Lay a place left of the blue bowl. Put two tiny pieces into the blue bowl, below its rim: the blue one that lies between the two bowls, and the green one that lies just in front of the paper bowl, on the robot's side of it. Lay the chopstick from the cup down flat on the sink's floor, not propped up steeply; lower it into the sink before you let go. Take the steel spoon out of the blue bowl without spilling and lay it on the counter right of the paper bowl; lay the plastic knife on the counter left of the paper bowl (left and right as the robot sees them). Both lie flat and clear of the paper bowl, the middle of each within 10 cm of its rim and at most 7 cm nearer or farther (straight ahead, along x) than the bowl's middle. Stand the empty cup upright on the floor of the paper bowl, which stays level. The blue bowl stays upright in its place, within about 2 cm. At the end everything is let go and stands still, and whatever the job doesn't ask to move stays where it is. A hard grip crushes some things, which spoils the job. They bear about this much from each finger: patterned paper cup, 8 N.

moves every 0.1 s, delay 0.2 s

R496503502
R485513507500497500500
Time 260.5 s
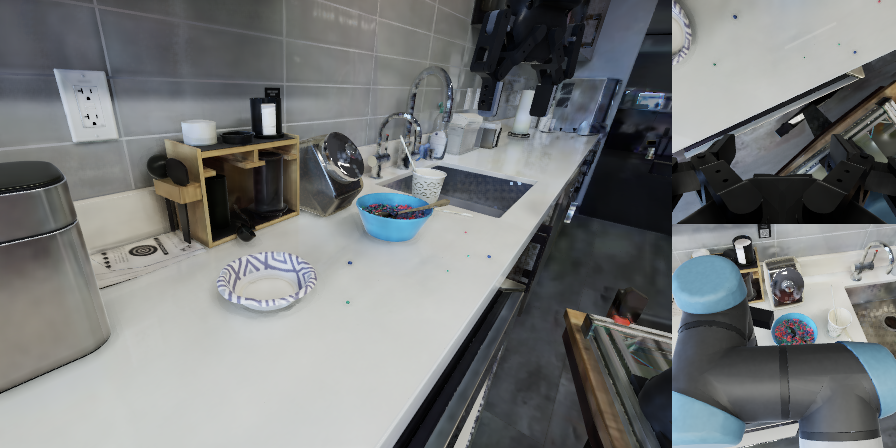C524 R555507356501600499590499543085

R470529514500493500500
R455546517500489500500
R445561517500487500500
R440574511499485500500
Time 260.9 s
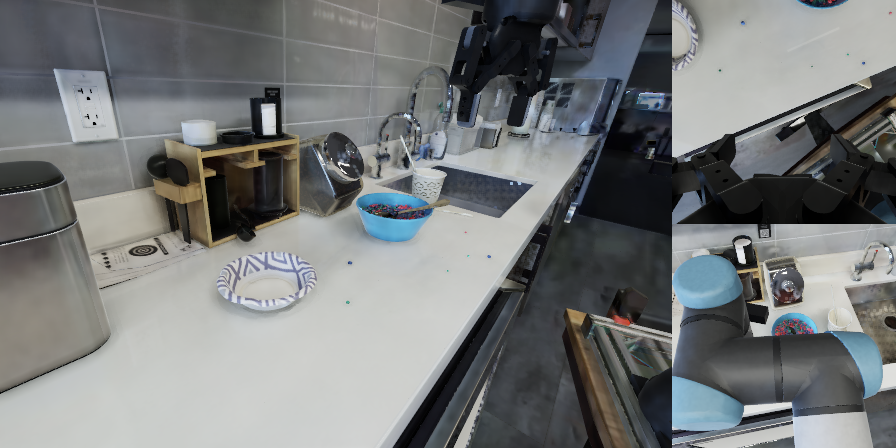C524 R548513359500600500588500547085

R440583504499484499500
R442588495499484499500
R448588488500485499500
R458583482500486499500
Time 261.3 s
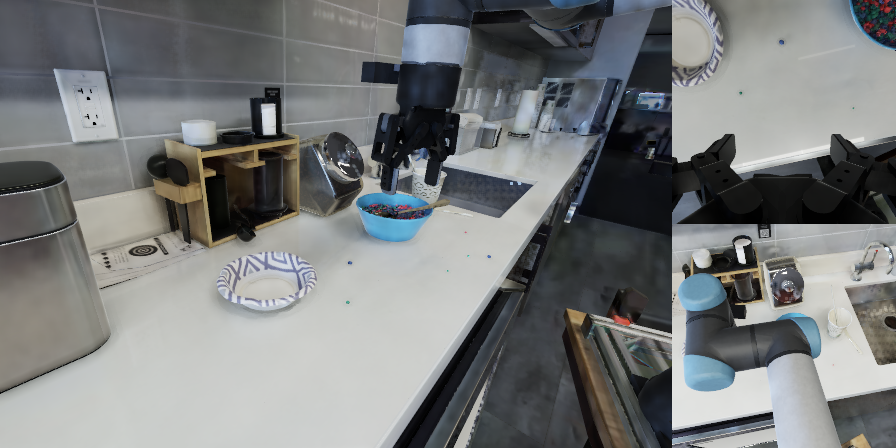C524 R526538363500600500578500563085

R469573480500488499500
R480558481499490499500
R489538487499494499500
R497519492499497499500
